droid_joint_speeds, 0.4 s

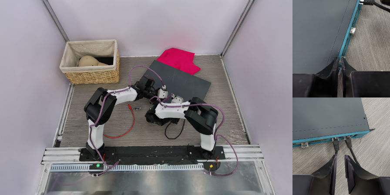R joints 61 109 66 -84 54 114, 210 -169 72, 54 -69 -48, -66 -70 28, 13. L joints -40 115 72 -3 44 49, 310 -82 60, -6 -86 -51, -96 18 -20, 4. Camera -174 6 951, 50 2 -87, -1 -100 -3

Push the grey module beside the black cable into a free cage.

[-0.07, -0.30, 0.19, -0.12, -0.09, -0.25, 0.71, 0.13, -0.33, -0.01, -1.12, -0.55, 0.02, 0.72]
